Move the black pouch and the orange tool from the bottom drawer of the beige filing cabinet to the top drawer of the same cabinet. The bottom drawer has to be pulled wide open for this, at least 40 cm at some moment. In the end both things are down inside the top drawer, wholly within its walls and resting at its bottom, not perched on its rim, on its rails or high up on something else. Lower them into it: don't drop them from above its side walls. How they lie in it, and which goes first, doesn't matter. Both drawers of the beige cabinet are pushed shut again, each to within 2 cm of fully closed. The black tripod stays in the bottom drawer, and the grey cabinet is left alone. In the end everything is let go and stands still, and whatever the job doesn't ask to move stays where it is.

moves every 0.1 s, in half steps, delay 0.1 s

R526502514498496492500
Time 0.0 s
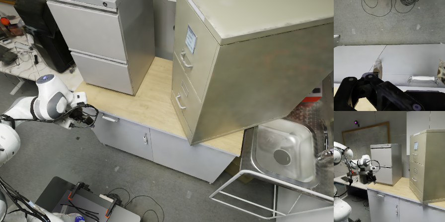C557 R393732369515599496410516542088e373632258

R553504532496490482500
R577506547496488475500
R589504558495486472460
R593502563495486472460
R592500565495486472460
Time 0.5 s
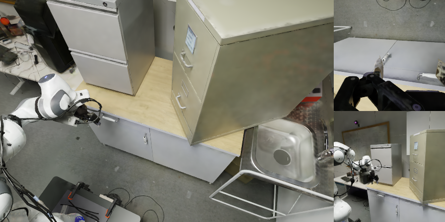C557 R405733373530595495410529533075e375632263

R592496565495486472465
R593494563496484470475
R592492560498484471485
R594490557498484471495
R595488555499484470500
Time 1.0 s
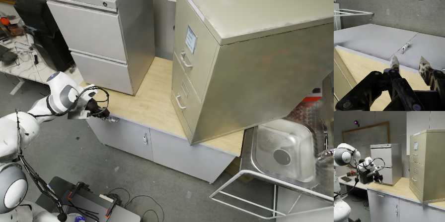C557 R422733382547588496414547522040e380633272

R595486552500484470500
R594484549500482470500
R597484547500482470500
R595482543499484472500
R596480541500484470500
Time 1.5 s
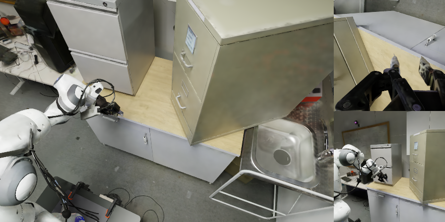C557 R440731388563577501423563512040e383635277

R599478541500482470500
R592480540502482471500
R594478536502482471500
R595476534502482471500
R590476531501482473500
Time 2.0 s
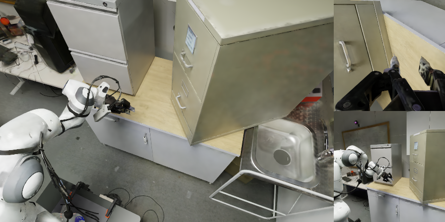C557 R457728393576564509436577503040e386636280

R591476530502482471500
R593472531503482470500
R586474527502484471500
R588474526502482471500
R587472525502482471500
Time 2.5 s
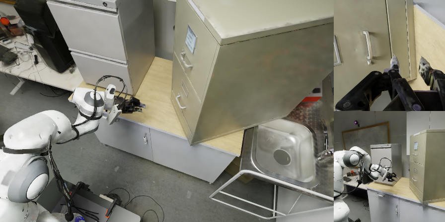C557 R473723396586548517452588496040e390637282

R582472525503484474500
R559480521503488481500
R550482521504490484500
R543482521503490486500
R541482520503490486500
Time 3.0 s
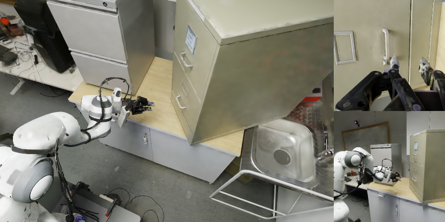C557 R484720397590536524465593493040e392638283

R539484519502492488500
R536488518503492490500
R532490517502494492500
R530490516504494493500
R527490517504494493500
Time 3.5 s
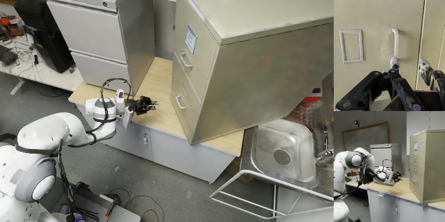C557 R489718397592529526472596492040e394638284

R528490515504494493500
R524492515503494495500
R519492515
R515494515
R510494515
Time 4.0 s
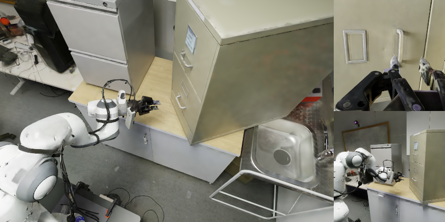C557 R492717397592526528475596492040e394639284

R510496515
R510496515
R509498512
R507500508
R503500504
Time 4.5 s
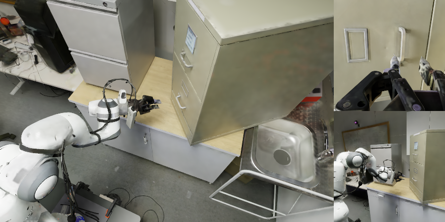C557 R493716399592526529475597492040e395639285

hold
hold
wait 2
R527508506
R554518514
R580526521
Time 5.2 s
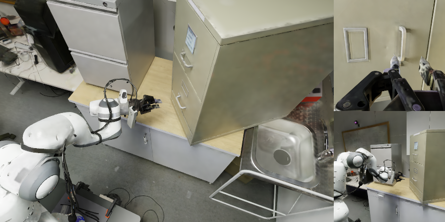C557 R495717400592526530476597492040e397640286

R569526520
R572530526
R574528532
R575526534
R579526535
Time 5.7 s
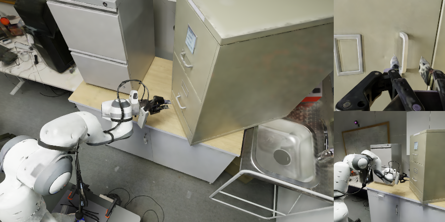C557 R509721402592526529475597492040e403645292

R577524534
R563520530
R548514529
R529508523
R515502518
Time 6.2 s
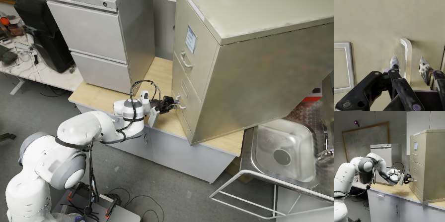C557 R520725406592526529475597493040e409651297

R507498513498500499460
R502498508498500499460
R501498507497500501463
R500498504497500501473
R500498504496500500484
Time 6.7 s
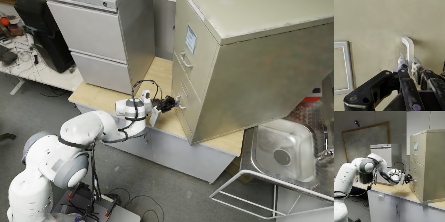C557 R521726407592526530475596493012e410652298

R500494504498500499488
R500494504498500499488
R500494504498500499488
R500494504
R500494504
R500494504
R500494504
R471494495
R443494487
R415494476
R409494475
R386494467
R366494461
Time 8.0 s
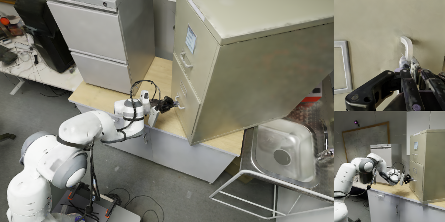C557 R517726406592526529475597492012e408650297

R352496457
R365494462
R360496459
R357494460
R350494458
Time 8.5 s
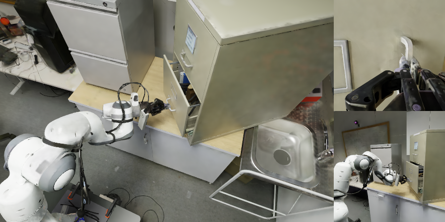C557 R503726401592525529476597492012e402645292

R367494463
R363494463
R358494463
R350494461
R368494466
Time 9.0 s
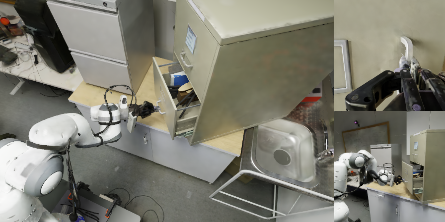C557 R489726396593526528476597492012e395640287

R362494465
R357494465
R352494462
R367494468
R363494468
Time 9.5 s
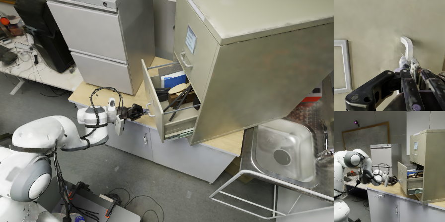C557 R475726391593526527475597492012e389637282

R359494466
R353494465
R370494471
R364494469502494501490
R360494468502494501490
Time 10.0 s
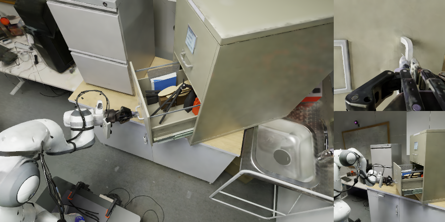C557 R461726386593526527475596492012e383634276

R354494467502494501490
R371494472503494499490
R367494472503492499490
R362494472503492499490
R356494471503492499490
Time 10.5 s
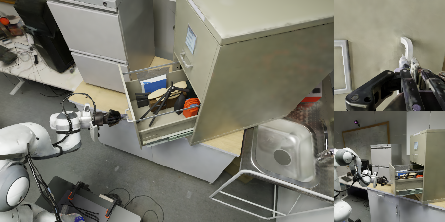C557 R446726382593526526475596492012e379633271

R372494475503492499490
R368494475503492499490
R366494474504492500490
R358494472504492500490
R375494479504492500490
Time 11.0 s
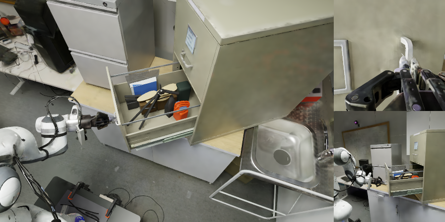C557 R432726377593526525475596491012e374632267

R371494477504490500490
R368494478504490500490
R360494476504490500490
R378494481504490500490
R377494483504490500490
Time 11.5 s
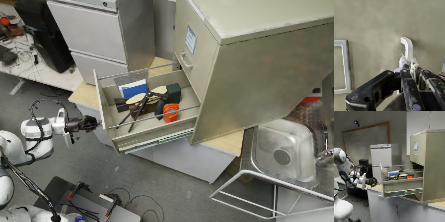C557 R417726372593526525475596492012e371632264

R383494484504490500490
R390494488504490502490
R397494489504490502490
R405494493504490502490
R413494496504490502490
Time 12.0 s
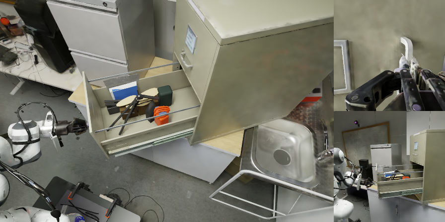C557 R406726368593526525475597492012e369632263

R423494499504490502490
R435494503502492501490
R443494505502492501490
R454494509502492501490
R462494511502492501490
